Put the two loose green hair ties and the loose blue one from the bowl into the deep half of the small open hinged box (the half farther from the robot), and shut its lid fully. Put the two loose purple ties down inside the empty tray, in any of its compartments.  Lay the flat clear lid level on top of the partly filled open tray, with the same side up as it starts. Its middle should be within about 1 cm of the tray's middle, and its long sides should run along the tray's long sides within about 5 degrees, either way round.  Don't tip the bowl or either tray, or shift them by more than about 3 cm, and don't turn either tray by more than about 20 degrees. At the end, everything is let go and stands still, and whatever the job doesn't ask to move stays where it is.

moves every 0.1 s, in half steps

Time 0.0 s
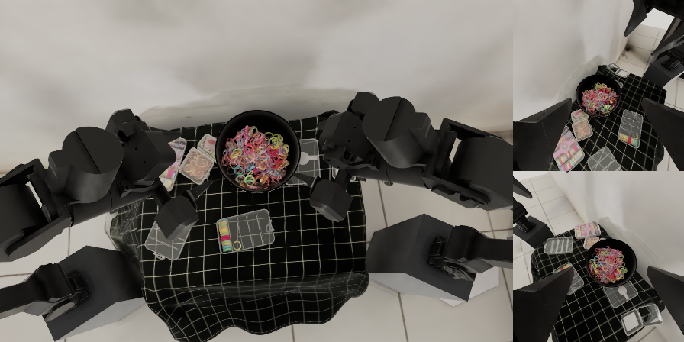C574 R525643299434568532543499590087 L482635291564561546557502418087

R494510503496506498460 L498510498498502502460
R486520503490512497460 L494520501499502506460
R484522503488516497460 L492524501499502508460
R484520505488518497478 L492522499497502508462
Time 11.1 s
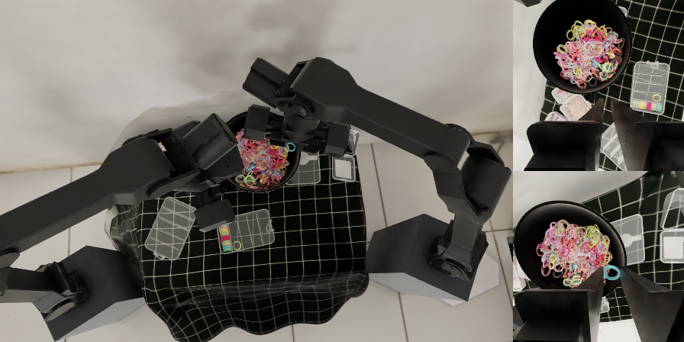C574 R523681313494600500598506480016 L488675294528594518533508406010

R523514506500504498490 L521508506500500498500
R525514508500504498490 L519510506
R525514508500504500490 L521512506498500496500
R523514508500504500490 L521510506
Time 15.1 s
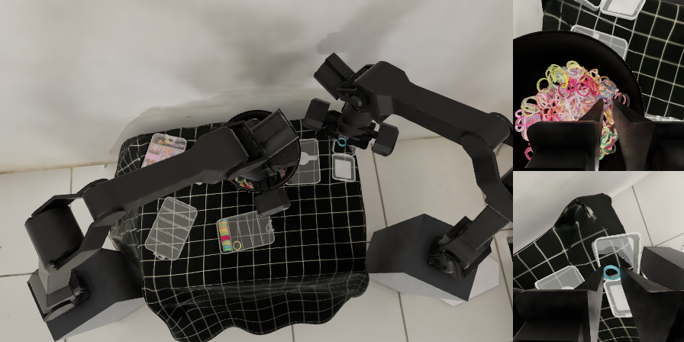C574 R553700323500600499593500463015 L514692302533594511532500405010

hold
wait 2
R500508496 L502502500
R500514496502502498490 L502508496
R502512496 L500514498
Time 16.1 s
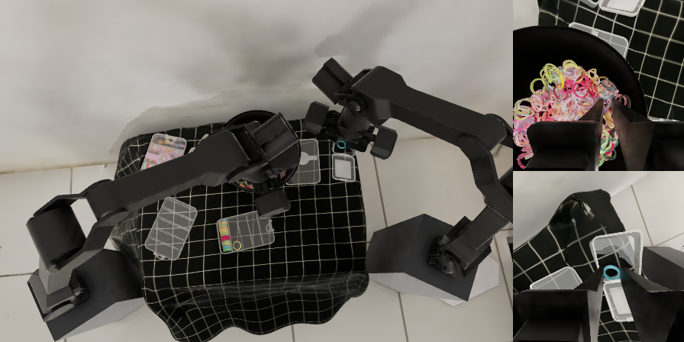C574 R553702322501600499593499462015 L515694301533594511532500405010

hold
hold
R500500500500498500514 L500502498500500500491
R498500500500500500511 L500500500500500500491
R498500500500500500508
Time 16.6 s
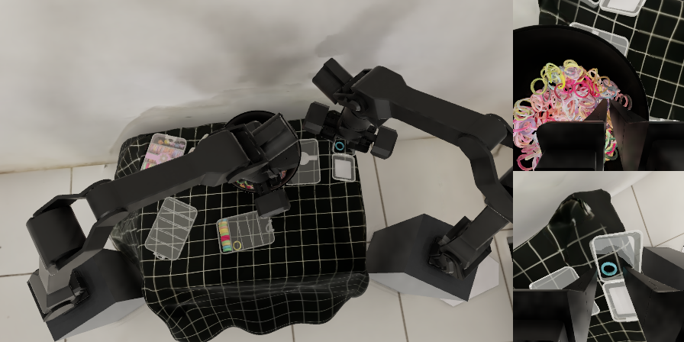C574 R553702322501600499593499463026 L515695301533594512532500405002

R500500500500500500495
hold
hold
hold
hold
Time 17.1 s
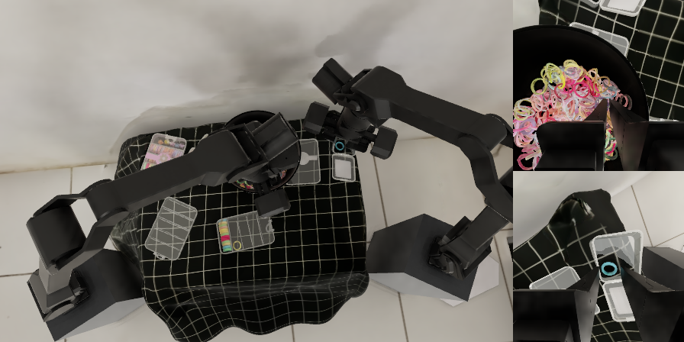C574 R553702322501600499593499463025 L515695301533594512532500405002

R500470500 L492480497
R500442500 L483458493
R500454500 L488466497
R500484500 L498484500
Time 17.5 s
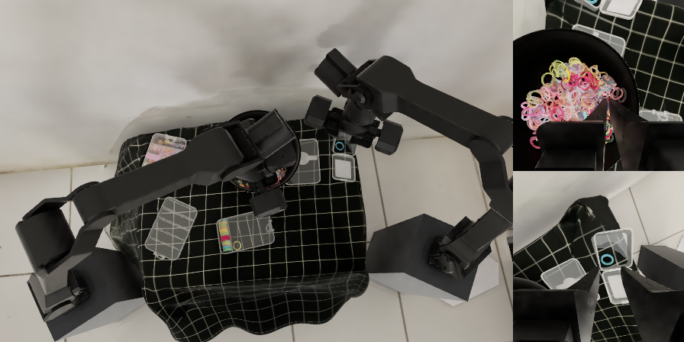C574 R553695322501600499593499463025 L512690301533594511532500405002

hold
L502496502
hold
L500496502
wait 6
R469478489 L471480488500494500499
R442458477500502502500 L442462477500488500499
R444462479 L452466482500488500499
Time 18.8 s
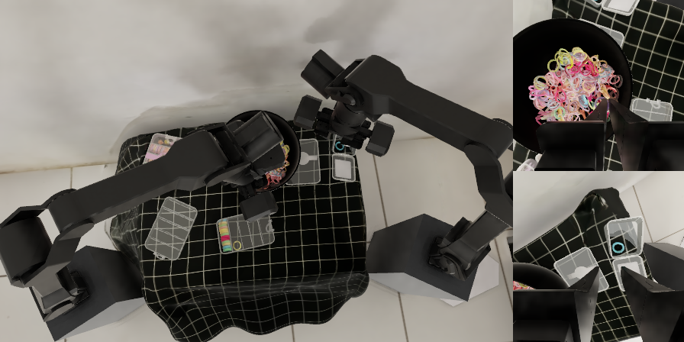C574 R546690319500600500593500462025 L506685298533594513536500407002

R467476487 L473484490500492500499
R477484492 L483492493
R477482490500502500500 L486492495500496500499
R477486490 L486490495
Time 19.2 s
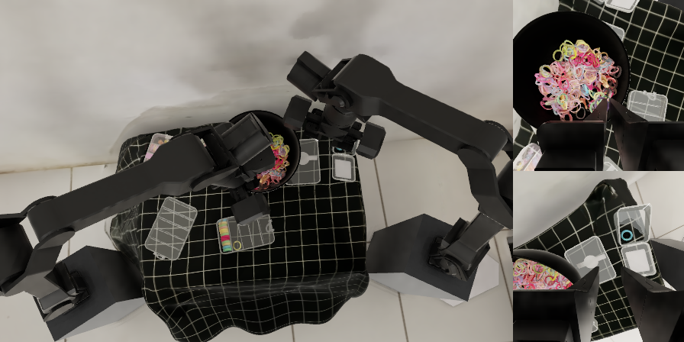C574 R541686317500600500592500462025 L503682296533594514539500408002

R475482492 L486490495500496500499
R477484492500502502500 L484490495
R481486492 L486492495500496500499
R479484492 L488492495
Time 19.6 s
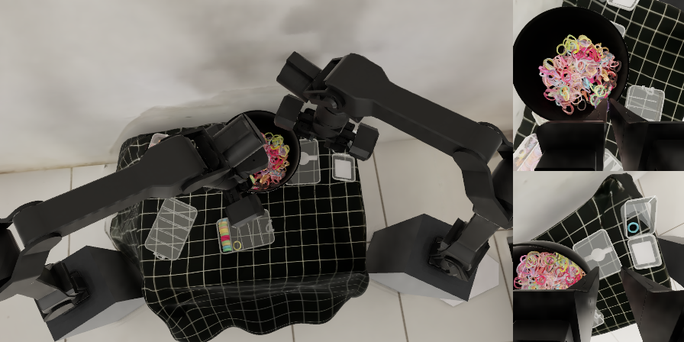C574 R537683316500600500592501460025 L500680295532594514541500409002

R477484490 L485494493500496500499
R477486492 L486496495
R479490492 L481498494500494502499
R475492490498502500500 L477498494498492502499
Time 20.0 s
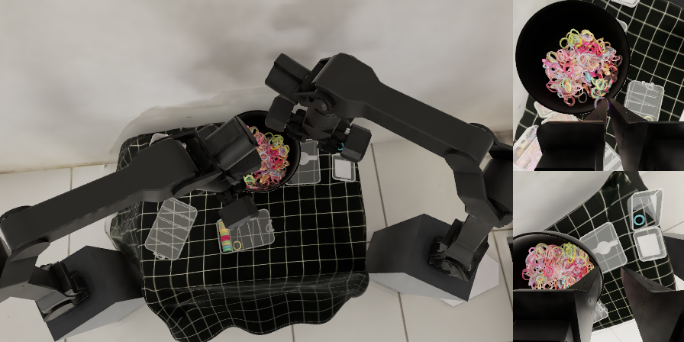C574 R533680314500600500592500460025 L496679294531594516544500410002

R475496490 L477500492498488500499
R473496490500504502500 L477502492500486500499
R473500490 L477506492500484500499
R473504490 L477510492500484500499
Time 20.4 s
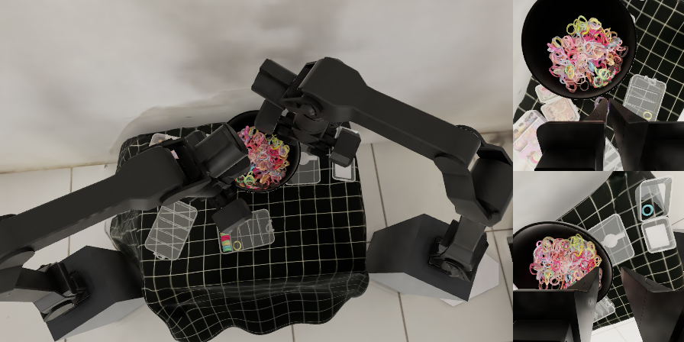C574 R528680312499600501591501458025 L492680292530594518552500415002

R473508490500502500500 L479512492500484500499
R475510490498504500500 L479514492498484500499
R473510490500504502500 L479512494500486500499
R473508490 L479512494500486500499
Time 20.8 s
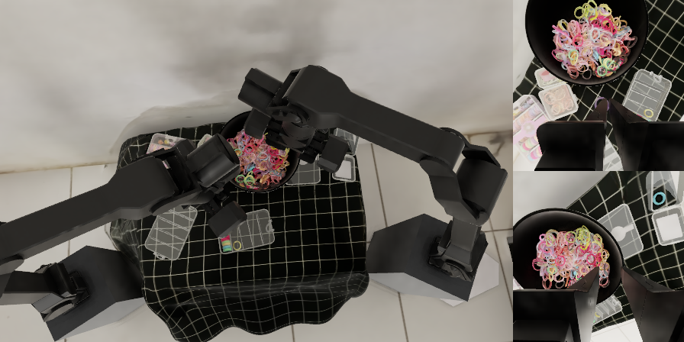C574 R523682310499600501590501457025 L488682291528594521561500421002

R473512490500504500500 L479512494500486500499
R473510490 L479512492500484500499
R475510492500504502500 L479514492500484500499
R475510492 L479514494500484500499
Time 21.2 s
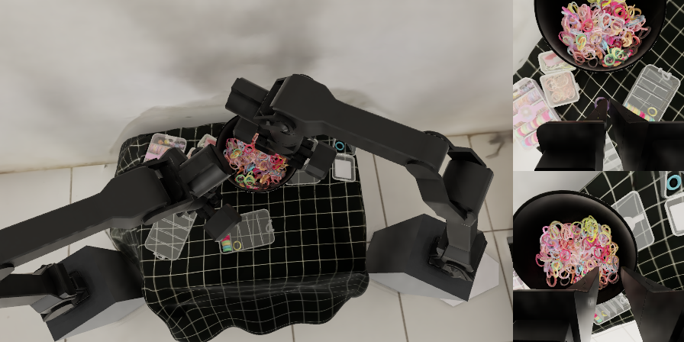C574 R518684309498600501589502454025 L483685289525594523569500428002

R475512490500504500500 L479514492498486500499
R475512490 L479512494500486500499
R475510490500502502500 L481510494500486500499
R475510490500504502500 L479512494500486500499
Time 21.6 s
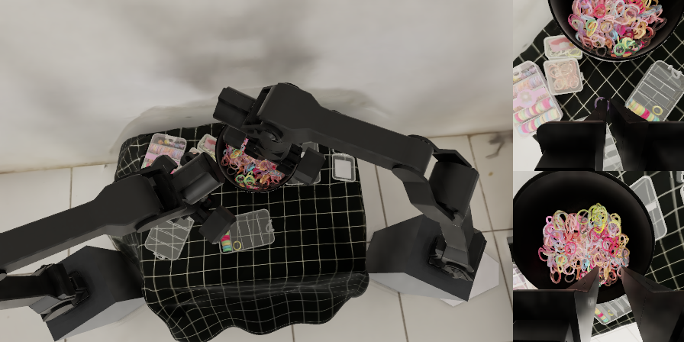C574 R513686307498600501588503453025 L479687288523594526576499435002

R475510490 L479512492500486500499
R473510490498504500500 L477514492500484500499
R473508490 L479514492500484502499
R475510492500502500500 L481514494500486500499
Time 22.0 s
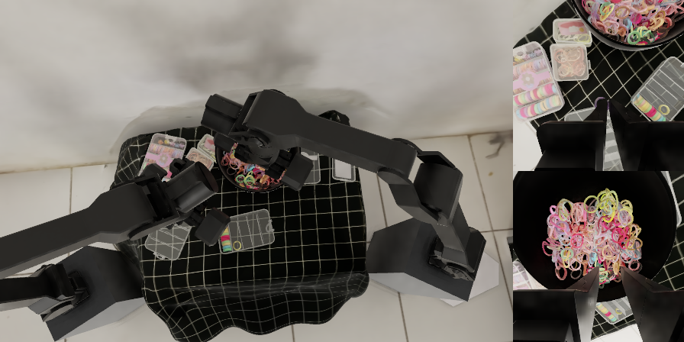C574 R508688305498600501587503451025 L475690286520594528582500443002

R485508493 L488506497500492500499
R485506493 L488508497498492500499
R484506495500502502500 L488506495500490500499
R484508495 L486508495500490500499
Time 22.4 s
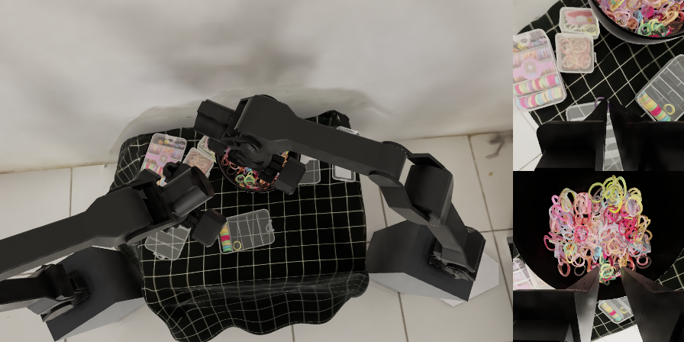C574 R505689304497600501586503450025 L473691285518594528585499448002

R486506495 L488508497500490500499
R485504493500502500500 L488508497500492500499
R485506493 L490508495500492500499
R490508495 L492504497500492500499
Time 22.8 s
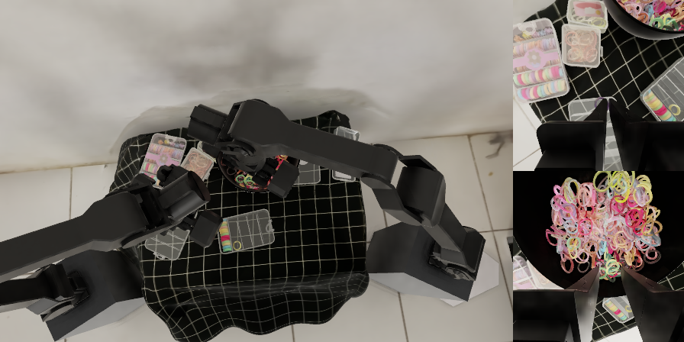C574 R502691303497600502586503449025 L470693284516594529588499453002

R492506495 L492506497500492502499
R492506495500502500500 L492506499500492500499
R492504497 L494504499500492500499
R492506497 L492504499500492500499
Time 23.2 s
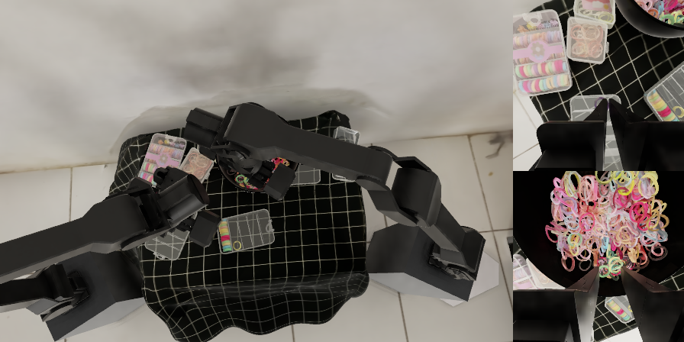C574 R500692302497600502585504448025 L469694284514594530591500458002

R492504499 L494504497500494500499
R492504497500502502500 L494506497500494500499
R496504496 L496504498
R496504496 L498504500
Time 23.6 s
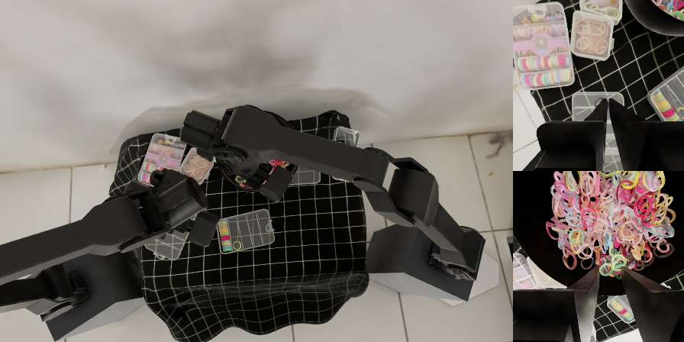C574 R499692301496600502585504447025 L468694283513594531592500461002

R496504498 L498506502
R494508499 L496506502
R494508499 L496508500
R494508499 L496508500
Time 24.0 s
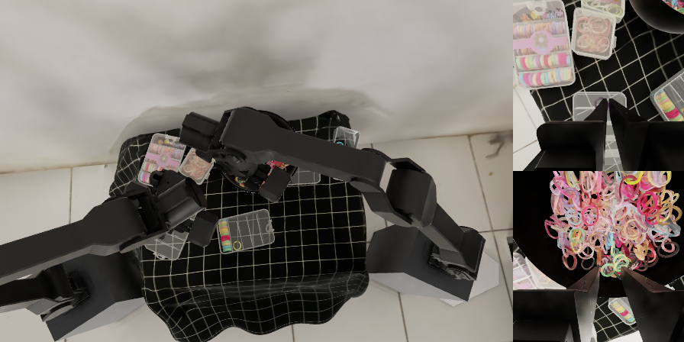C574 R498694301496600502585504447025 L467696284513594531592500461002

R496506498 L498508500
R496506498 L500504502
hold
hold
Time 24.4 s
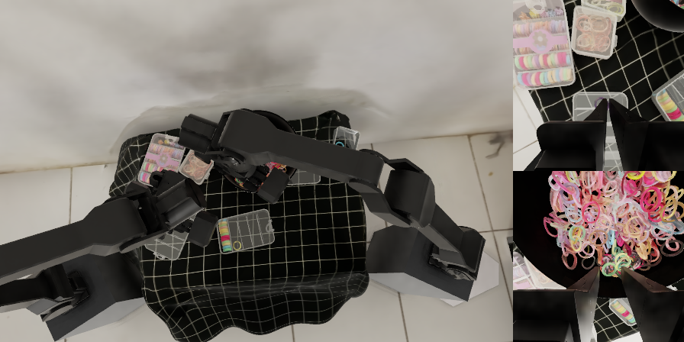C574 R498694301496600502585504447025 L467696284513594531592500461002

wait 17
R500504502 L500510500
R500508504 L500516504
R500508504 L498516502500498500499
R500510502 L500506498
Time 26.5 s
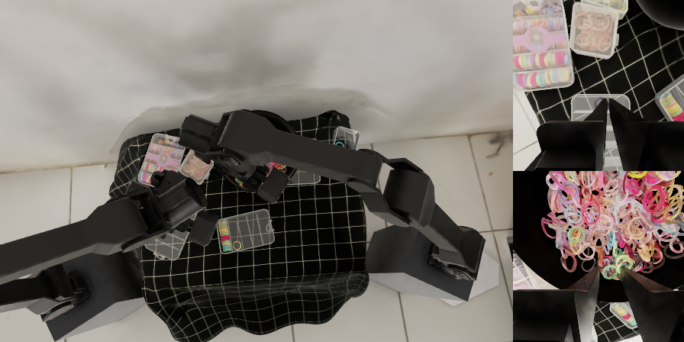C574 R498696301496600502585504447025 L467699284513594531592500462002

R500516500 L496504498
R500512498
R498504498
hold
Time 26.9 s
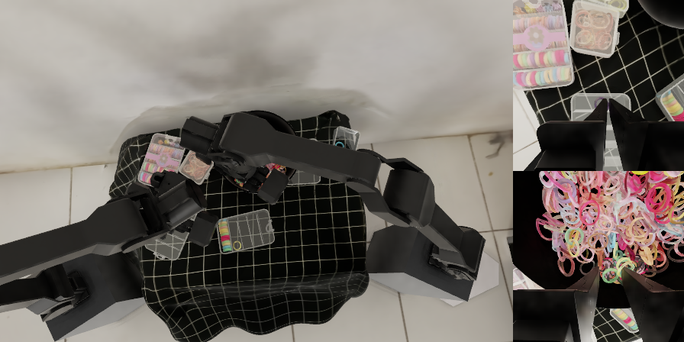C574 R498697301496600502585504447025 L467699284513594531592500462002

hold
hold
R500498500500500500484 L502500500500500500526
R500500502500500500484 L500500500500500500526
R500500500500500500493 L500500500500500500520
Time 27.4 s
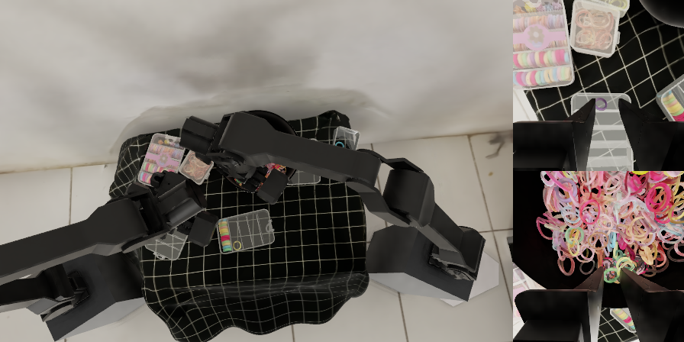C574 R498697301496600502585504447015 L467699284513594531592500462028

R502500500500500500494
R500502500500500500494
R500500500500500500494
R500500500500500500504
hold
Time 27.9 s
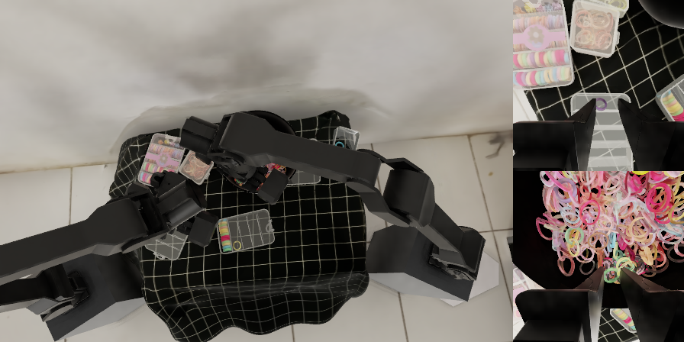C574 R498697301496600502585504447015 L467699284513594531592500462027

R502476498 L500470500
R504454498 L498442500
R502464498 L502454500
R502488500 L498486500
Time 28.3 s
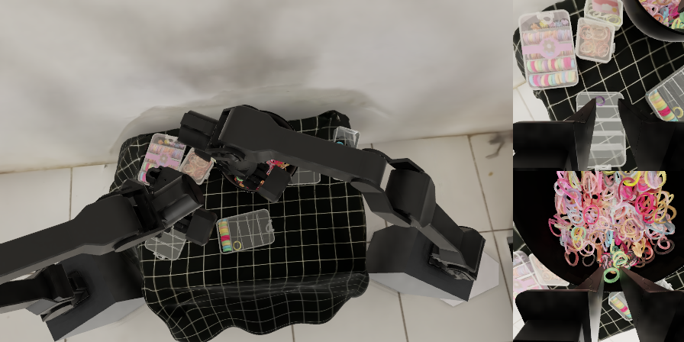C574 R498691301496600502585504447015 L467691284514594531592499462027

hold
hold
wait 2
R508494505500496500500
R517488509502494500500
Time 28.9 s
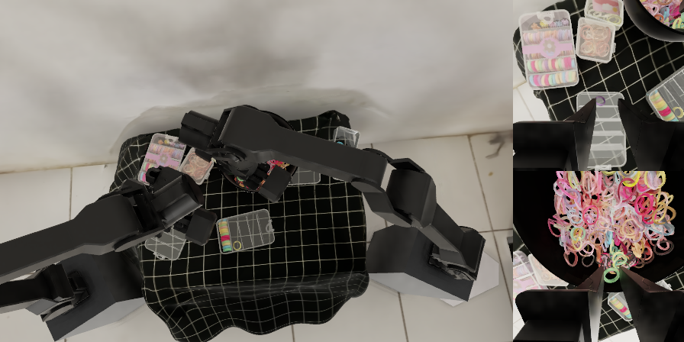C574 R498692301496600502585504447015 L467691284513594531593499462027

R523484512502492500500
R523482510502494500500
R523482510502494500500
R525482512502492500500
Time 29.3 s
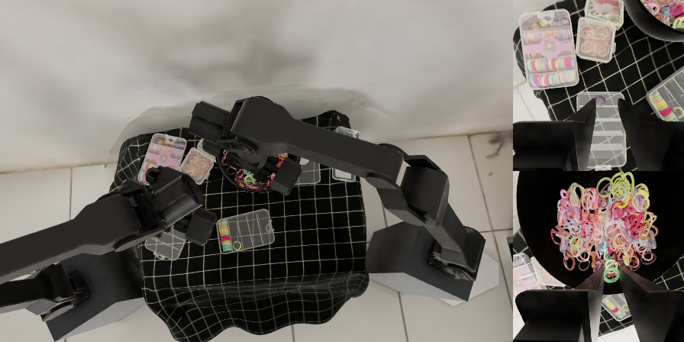C574 R503688304496600503588505452015 L467692284513594531593499462027

R517488511
R517490509500494498500 L505496506
R521488508500494498500 L509492509
R523482510502494500500 L511488513
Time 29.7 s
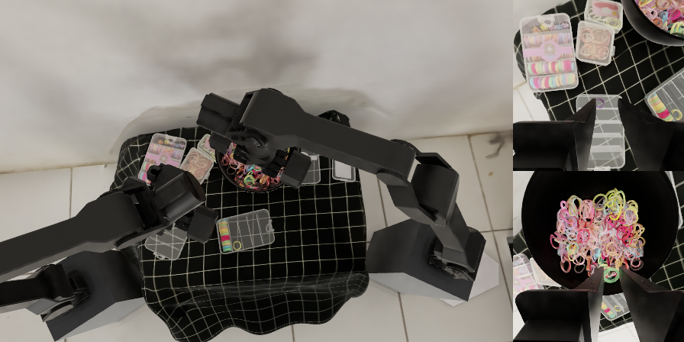C574 R507685305497600503590504456015 L468691285513594531593499462027

R523482514502494500500 L511488511
R523484512502494500500 L511488513498500500500
R525484512502494500500 L511488511
R525484510502492500500 L511486513
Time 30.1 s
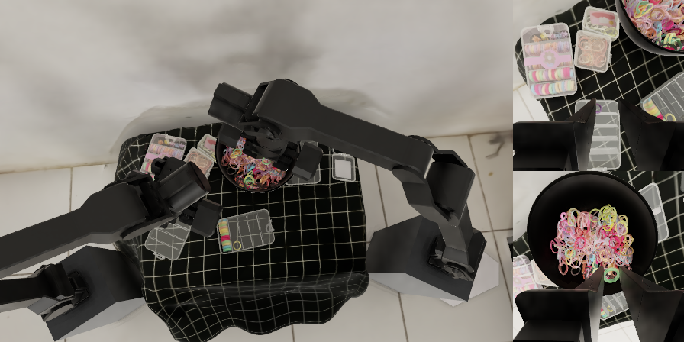C574 R512682308496600504592505460015 L470688287513594530593499462027

R519488508500494500500 L509492509
R515492507 L511488513
R510494505500496500500 L516482517
R510494505 L518480519
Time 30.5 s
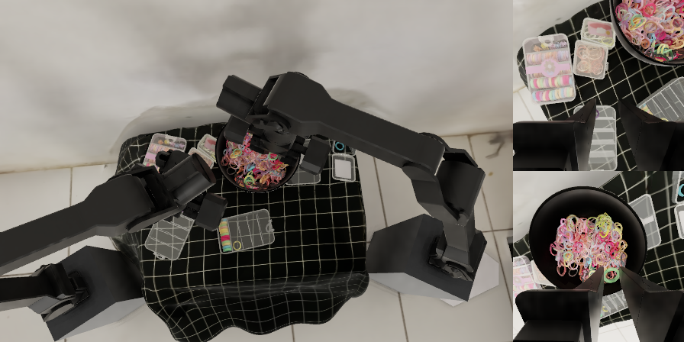C574 R514680309496600504593505463015 L472686290513594530593499462027

R510494503502496500500 L518482521498500500500
R510494503 L516482519
R511492507500498500500 L516482519
R513494507500496500500 L516482519
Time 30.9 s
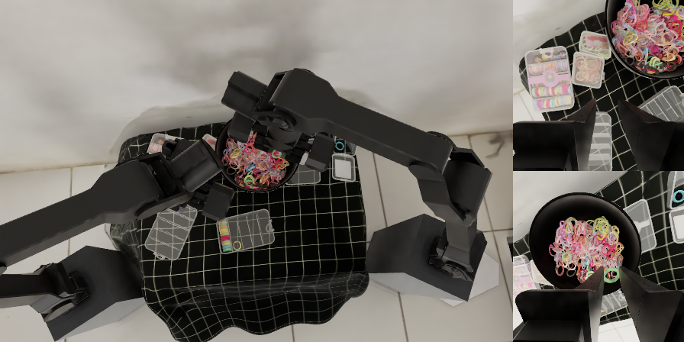C574 R516679310496600504594505465015 L475683294513595529593499463027

R515498507 L516484521
R515498507502496498500 L518482521498500500500
R510496505 L513486515
R515498509502488500500 L513490513
